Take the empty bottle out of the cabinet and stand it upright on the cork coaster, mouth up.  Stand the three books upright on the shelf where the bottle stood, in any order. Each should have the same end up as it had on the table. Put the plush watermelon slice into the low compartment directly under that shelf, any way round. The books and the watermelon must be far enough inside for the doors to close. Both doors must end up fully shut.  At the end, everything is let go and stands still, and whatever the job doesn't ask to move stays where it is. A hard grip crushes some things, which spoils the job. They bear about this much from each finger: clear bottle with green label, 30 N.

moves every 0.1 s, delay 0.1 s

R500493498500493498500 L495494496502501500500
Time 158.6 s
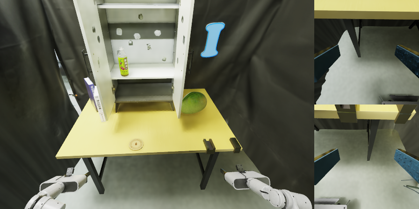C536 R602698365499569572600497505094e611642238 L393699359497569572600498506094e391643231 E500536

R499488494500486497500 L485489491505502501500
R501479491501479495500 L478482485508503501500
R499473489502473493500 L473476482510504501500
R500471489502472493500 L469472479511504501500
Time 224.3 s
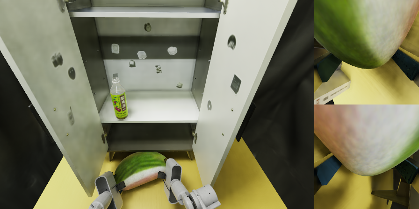C535 R510687367479558579510421561074e562633244 L452690347501573568541562433075e417642234 E500535

R502493484501501501490e516507490 L503492487501502501490
R503491484502500500495 L504492486
R503492484502501500500 L504491487502501501494
R502492486 L503491489502501501495e490501496
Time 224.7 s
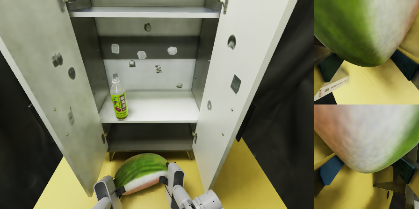C535 R512684359481557580511420560069e566635238 L453688340500572569538564433070e412643233 E500535

R501492489502501501500e514505495 L503492492502501500500e488501500
R501493492e517506499 L503493495502502500500
R502497497 L502496497501501500507
hold
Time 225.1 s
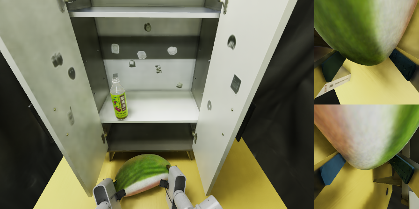C535 R512682355481556581512420558068e569636236 L455685338502571570537565434067e410643232 E500535

hold
hold
hold
R500499500501500500527 L500500500500500500527
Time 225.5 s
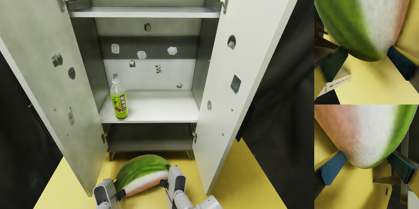C535 R512682355481556581512420558068e569636235 L455685338502571571537565434066e410643231 E500535

R500500500500500500527 L500500500500500500527
R500500500500500500517 L500500500500500500518
hold
hold
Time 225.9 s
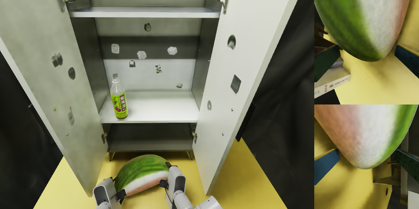C535 R512682355481555581512419558094e569636234 L455685338502571571537565434093e408643231 E500535

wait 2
R502496493500502502500 L497499498506506505500
R504491487500503505500 L495497496511513510500
R505489484500506511500e509502483 L492497492516520518500
R506488484500509515500e508500480 L490496490521524523500e453495478
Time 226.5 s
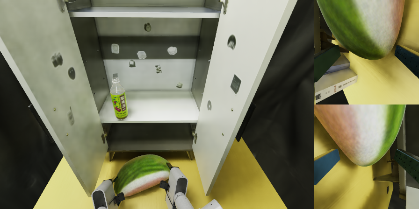C535 R512678351480553582524421557094e569635229 L453682337506559580516579441093e399643227 E500535

R507489487501512520500 L490498487524524529500e461492476
R506492490501514525500 L493498487525522532500
R506494493501514527500e495493477 L495501486523517536500
R505494496500514528500e494493481 L496502487522513539500e498499495
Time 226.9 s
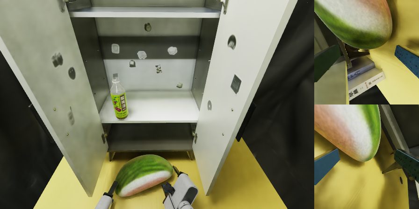C535 R515675347479546586555433550094e569634220 L450682332511536593466589469093e386641222 E500535

R504495498500513528500 L498499490519510540500e510501492
R503496499500513530500 L499502490516508542500
R503496501499513530500 L501500493512505542500
R503498501498512531500 L502500495510503544500
